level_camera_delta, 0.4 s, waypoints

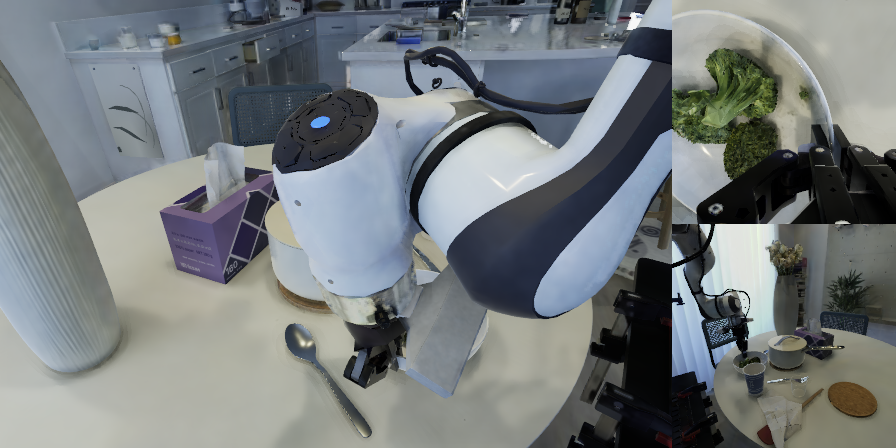R 55 391 331, 20 94 28, -54 35 -77, 10. Camera 435, -2 51 86, 100 3 0

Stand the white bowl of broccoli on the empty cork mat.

R511374498500499500490
